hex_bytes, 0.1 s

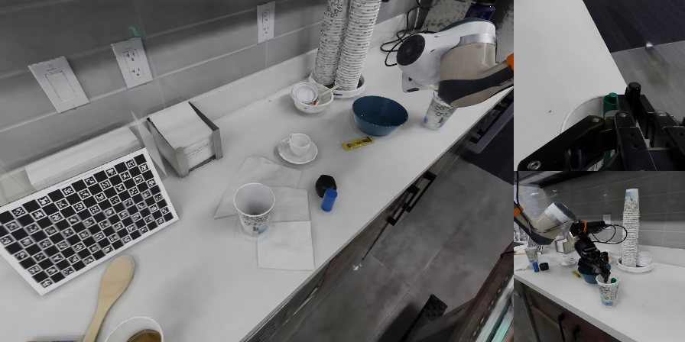R 627 440 739, 80 50 34, 40 -3 -91, 13. Camera 581, 0 74 67, 100 -1 0

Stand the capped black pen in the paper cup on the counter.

80A8027FA8068017F5FEF
